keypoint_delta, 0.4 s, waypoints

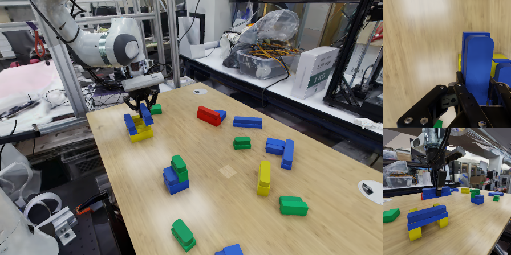R -209 389 699, 2 100 1, -90 2 -43, 31. Camera 508, -3 56 83, 100 5 0

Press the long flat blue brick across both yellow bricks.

R482518543466501486522499513
